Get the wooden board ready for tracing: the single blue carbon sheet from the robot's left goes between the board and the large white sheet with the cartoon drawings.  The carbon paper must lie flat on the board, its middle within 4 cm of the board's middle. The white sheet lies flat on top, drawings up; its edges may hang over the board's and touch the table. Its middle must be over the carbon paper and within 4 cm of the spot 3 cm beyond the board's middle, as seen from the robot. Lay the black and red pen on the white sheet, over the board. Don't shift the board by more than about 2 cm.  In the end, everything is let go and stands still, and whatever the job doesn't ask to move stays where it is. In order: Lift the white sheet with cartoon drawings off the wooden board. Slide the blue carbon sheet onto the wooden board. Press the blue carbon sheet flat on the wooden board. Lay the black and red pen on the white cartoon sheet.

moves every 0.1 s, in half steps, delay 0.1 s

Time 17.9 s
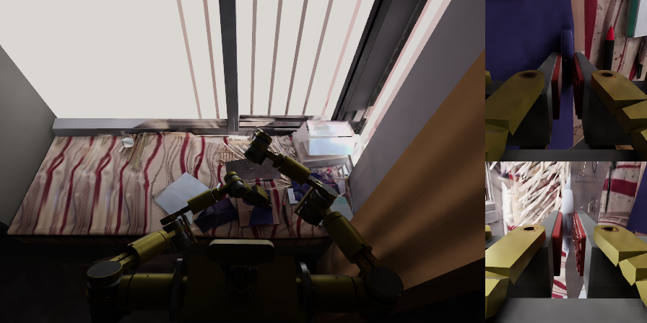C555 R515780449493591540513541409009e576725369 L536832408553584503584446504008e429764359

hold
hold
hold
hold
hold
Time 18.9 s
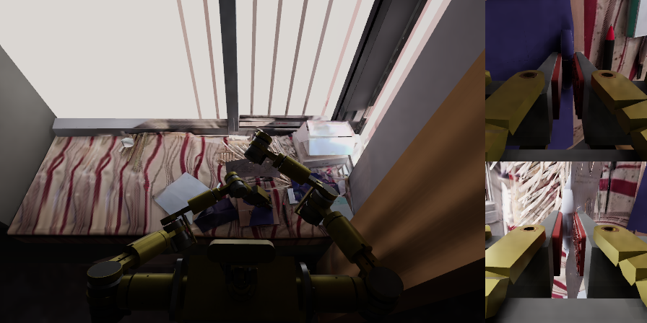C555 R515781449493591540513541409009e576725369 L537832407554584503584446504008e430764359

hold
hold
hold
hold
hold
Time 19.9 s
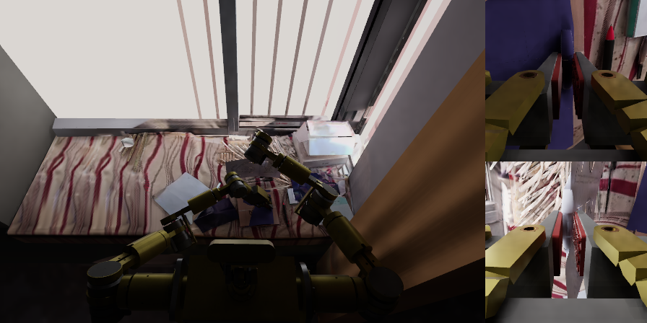C555 R515781449493591540513541409009e576725369 L537832407554584503584446504008e430764359

hold
hold
hold
hold
hold
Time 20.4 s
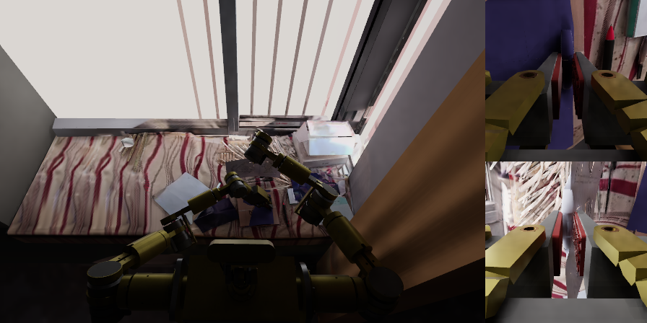C555 R515781449493591540513541409009e576725369 L537832407554584503584446504008e430764359

hold
hold
hold
hold
hold
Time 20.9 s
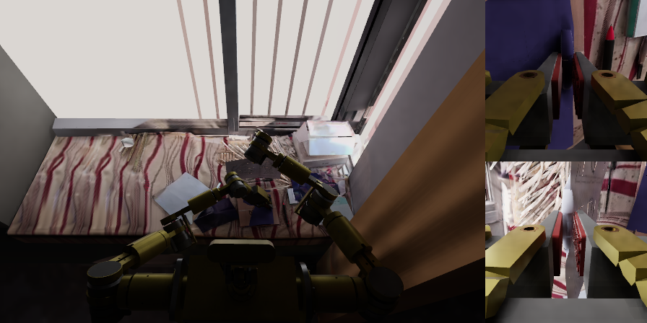C555 R515781449493591540513541409009e576725369 L537832407554584503584446504008e430764359

hold
hold
hold
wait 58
L500498500500500500523
L500498500500500500523
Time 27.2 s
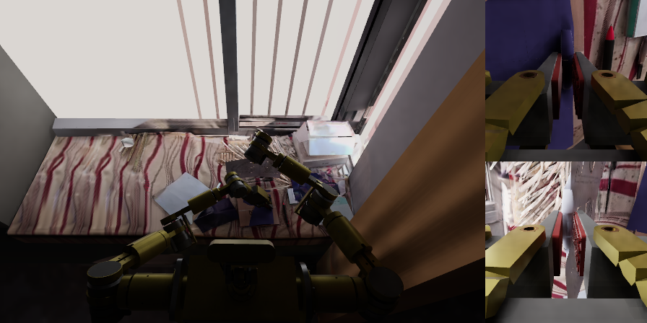C555 R515781449493591540513541409009e576725369 L537832407554584503584446504009e430764359

L500498500500500500520
L500498500500500500505
L493490499
L487478500
L469456502
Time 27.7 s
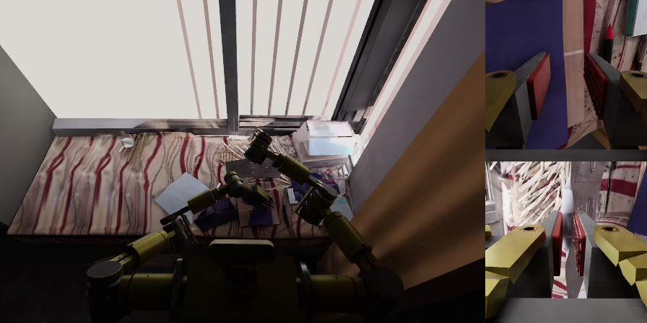C555 R515781449493591540513541409009e576725369 L536831407554584503584446504029e428764359

L456436502
L423446500501502508505e442488524
L396462498500502516505e435488523
R504500501503508500492 L375476498501502520508
R510500501504514501492 L366482496501502520506
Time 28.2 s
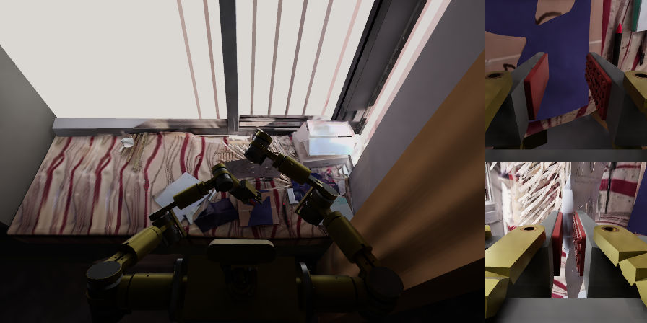C555 R515780449494591540511541409009e576725369 L516819406547588501588453503032e416763364

R523498501508528499492 L362486494500502521509
R533498505510542498492 L361486496502502523507
R524506494507538498492 L361484496502502523509e448506500
R516514482504530501492 L361484493499502523506e453510494
R501536459496514502492 L367486491499502520509
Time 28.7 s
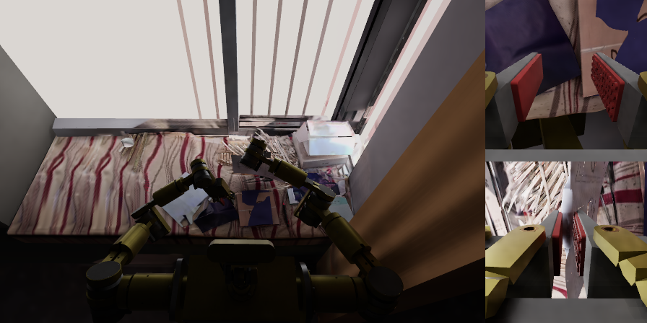C555 R522781449507588546484547413009e574728368 L479815404527596501596473501042e398761366

R490554441487502502492 L363486493500502521507
R485564432483500504492e497558492 L361486493500502521509
R483568427483500504492e494564489 L362484494500502521507
R480572425487500502492 L380486495501500520508e455498490
R482572426493500502492 L399488497501500517505e464502490
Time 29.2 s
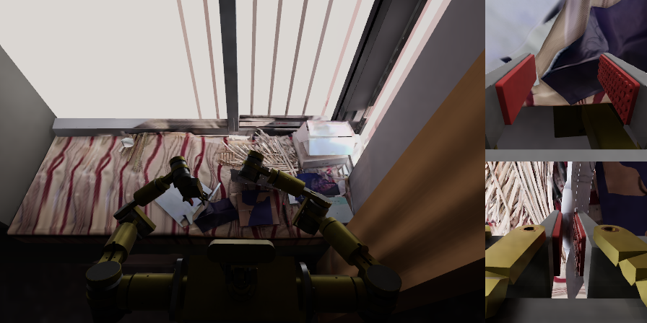C555 R519795432507593536479536409009e574741366 L443811402508600500600492499053e383759365

R483572427 L435494496499502510505
R485574429 L459496499500500506500
R483570427 L482498500
R485564426496498499492e486576461 L494498500
R483556425492498501492e481570457
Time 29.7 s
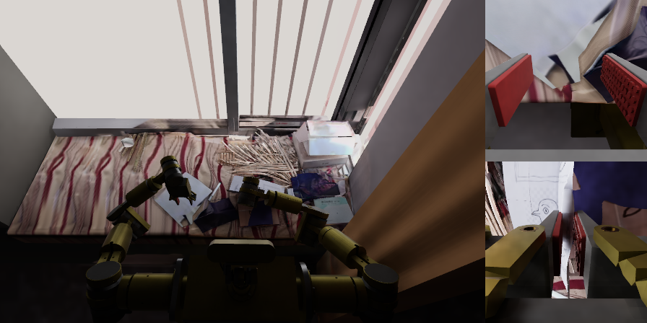C555 R515814413506594533479534408009e575759361 L430810402501600501600499499057e377759363

R477550419489500504492
R483544427490500502492
R484542433490498502492
R486542449483498504492e489534472
R490542462476500506491e490522478
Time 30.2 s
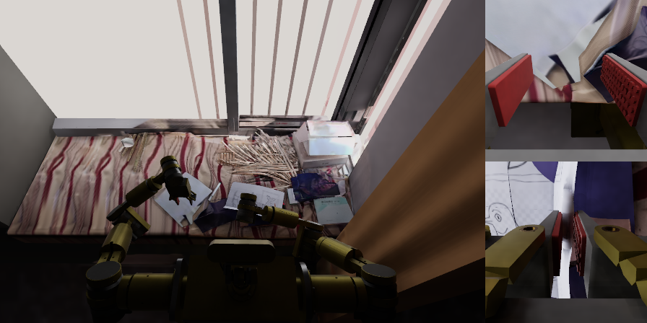C555 R511826395504597524479525405009e572771353 L430810402500600501600500499057e377759363

R494534474479502506491
R497526485483500504492
R500514494490500502492
hold
hold
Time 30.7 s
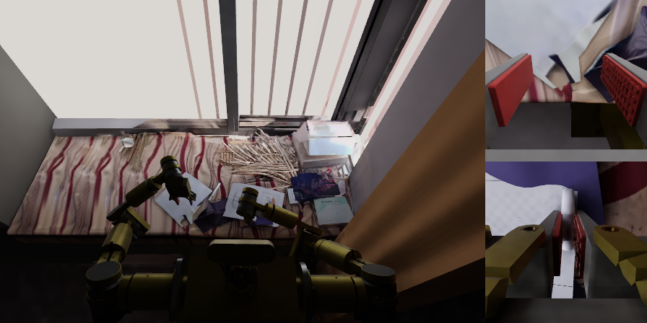C555 R510833390501599510478510403009e571774351 L430810402500600501600500499057e377759363

hold
R500500500500500500528
R500498500500500500528
R500498500500500500524
R500498500500500500507
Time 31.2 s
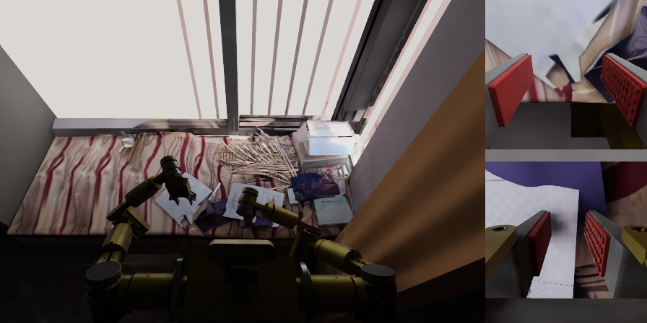C555 R510833390501599510478510403032e571774351 L430810402500600501600500499057e377759363

R501486498
R503474500
R504468501
R504466501
R502480501
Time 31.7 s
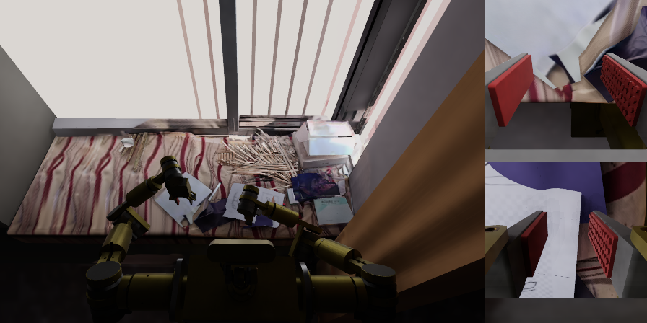C555 R511828390501600510478510403035e571772352 L430810402500600501600500499057e377759363

R500494500
hold
hold
R508496507500508500500e501502498
R530488523500532506500e508512494
R562484538499562510500e515526486
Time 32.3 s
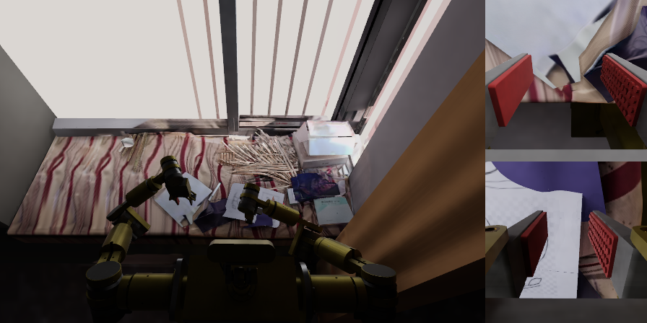C555 R512825391501599510472510405035e571772352 L430810402500600501600500499057e377759363

R594486541495584512500e517534480
R623494535492598512500e519540474
R639504520489602509500e519540472
R636514501488596505500e518536473
R613518489490578502500e514528478
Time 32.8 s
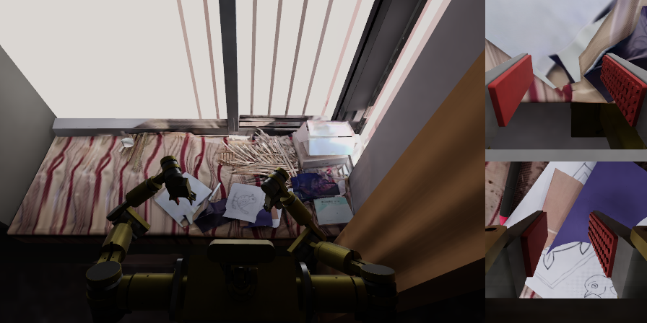C555 R542823400499600504409501458035e575780347 L430810402500600501600500499057e377759363

R570512486493548502500e509518484
R525506493496516502500e502506494
R504502498
hold
hold
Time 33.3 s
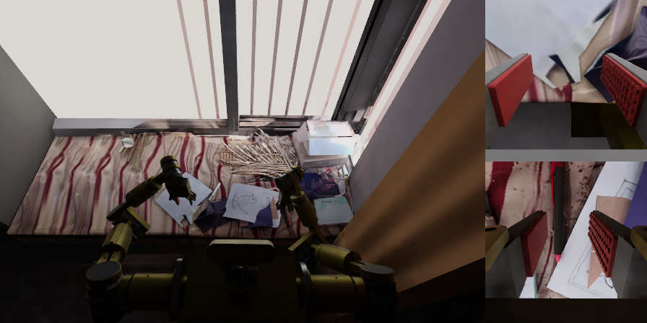C555 R554825398498600500401499486035e577784343 L430810402500600501600500499057e377759363

hold
R505508494500502500494
R509516487500502500494
R514532472500504500495
R519544463500504497500e551540475
R512542474e561530487
R513538488
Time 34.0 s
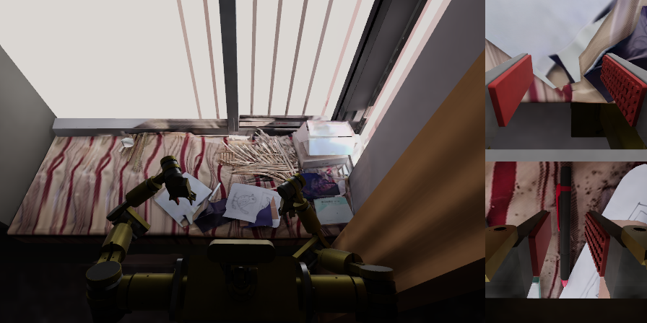C555 R557832392499600500401499489028e582789339 L430810402500600501600500499057e377759363

R505528494
R503524497
R500512500500502500477e529502506
R500504500500502500477e526498509
R504500501500500500486
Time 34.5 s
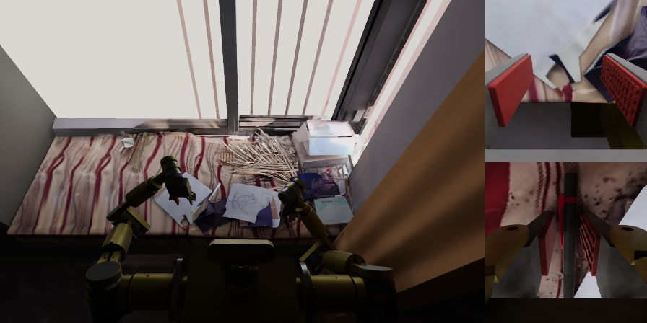C555 R557838391499600500401499490017e589792338 L430810402500600501600500499057e377759363

R502500501500500500494
R500500500500500500494
R500500500500500500494
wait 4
R510490498
R518480494
R514458496
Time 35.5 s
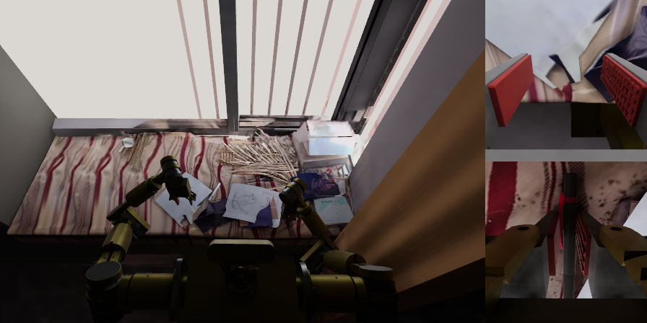C555 R559837391500600500401500490013e590791339 L430810402500600501600500499057e377759363

R506440500e515472534
R457448516e495458546
R417464529
R389478534
R381490534e449440541
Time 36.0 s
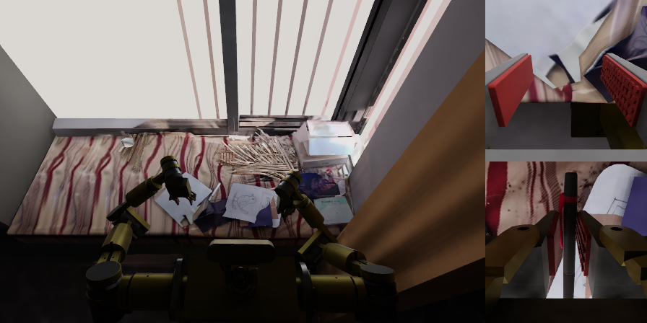C555 R549826394500600500400500490013e586783347 L430810402500600501600500499057e377759363

R392504531e464442538
R407516531
R436526519
R464528508
R482528506e517484517
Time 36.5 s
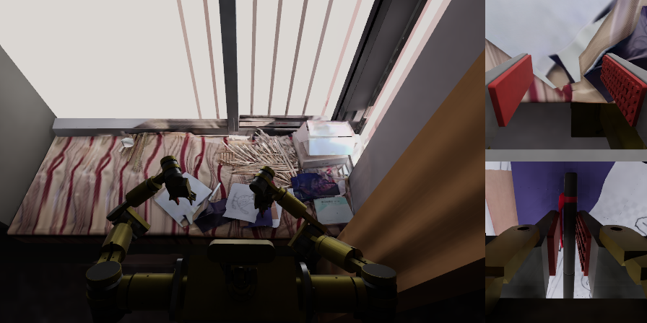C555 R525829401499600500401499489013e575771354 L430810402500600501600500499057e377759363

R486524504e527482524
R502514507
hold
hold
hold
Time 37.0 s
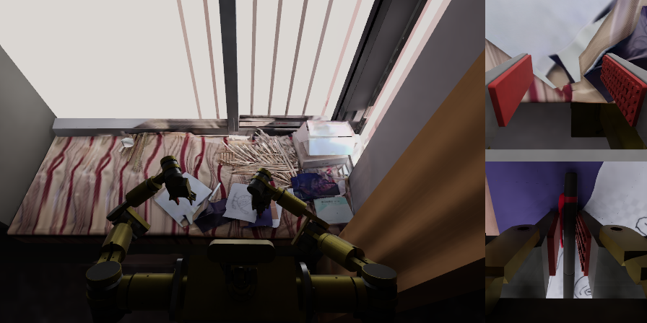C555 R522833401499600500401499489013e577769356 L430810402500600501600500499057e377759363

hold
R498498499500500500524
R500498500500500500524
R500498500500500500519
Re519486514
R500490500e521480518
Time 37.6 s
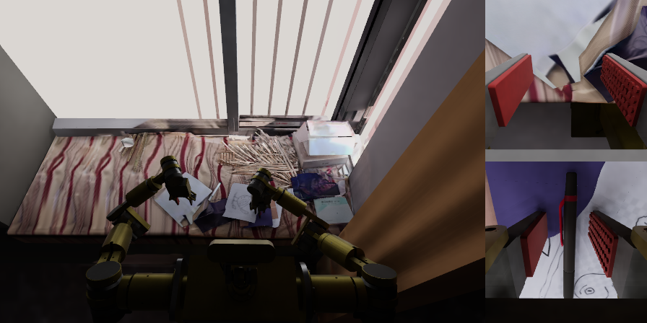C555 R522833401499600499401499490035e578769357 L430810402500600501600500499057e377759363

R506478502
R502452494
R502432486
R500418466502498501513
R502410446502498501513e509478513
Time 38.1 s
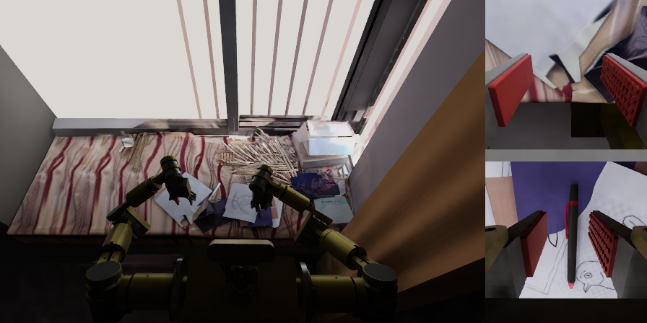C555 R524822399500600500401500490036e580764360 L430810402500600501600500499057e377759363

R502420446499500502518e510474516
R507430456500500500510
R501452469502498501509
R497472482502498501505
R499488492e509484511
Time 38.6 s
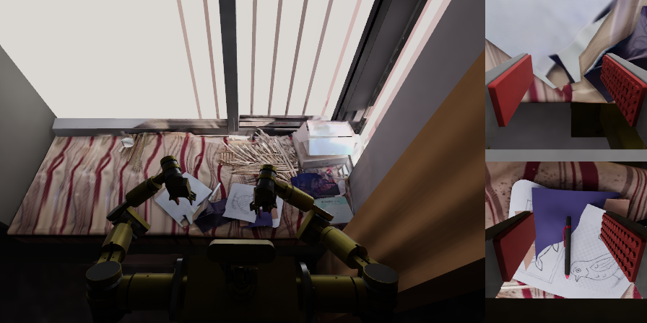C555 R524805387499600500401499489055e580760362 L430810402500600501600500499057e377759363

R498496499e512486510
R505498504
hold
hold
hold
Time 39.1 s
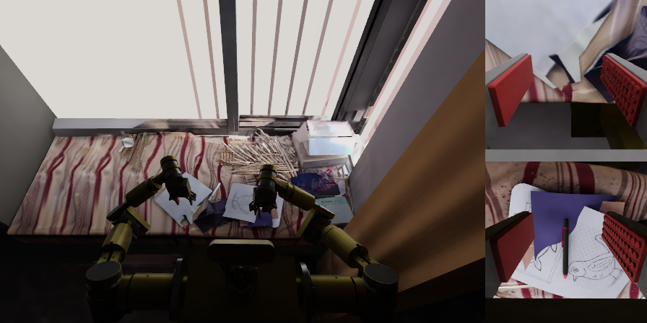C555 R523803386499600500401499489056e581758363 L430810402500600501600500499057e377759363

hold
hold
hold
hold
hold
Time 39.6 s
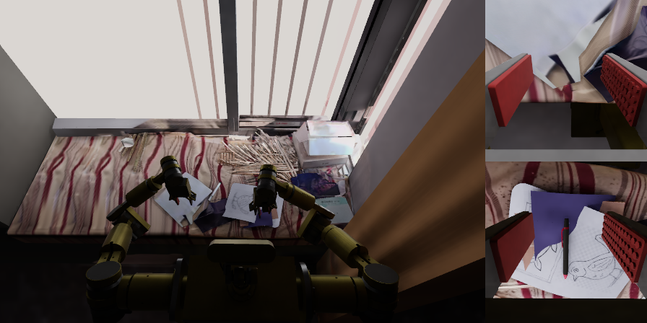C555 R523803386499600500401499489056e581758363 L430810402500600501600500499057e377759363

hold
hold
hold
hold
hold
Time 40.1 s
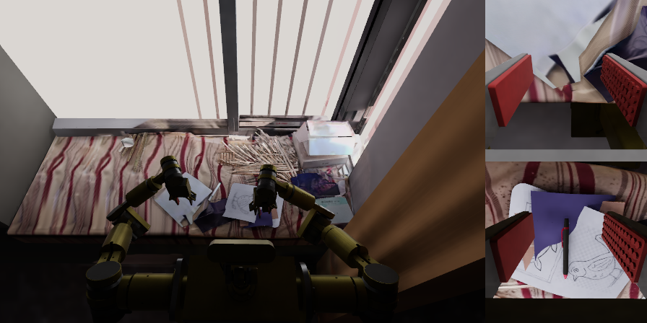C555 R523803386499600500401499489056e581758363 L430810402500600501600500499057e377759363

done
